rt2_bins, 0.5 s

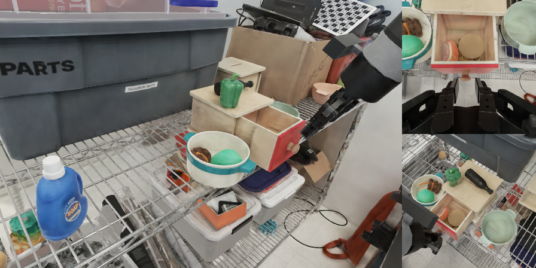R 540 -107 115, 42 3 -91, 9 -100 0, 26. Camera 360 371 346, 62 -60 -51, -65 -75 9

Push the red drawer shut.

0 134 130 118 128 128 128 176
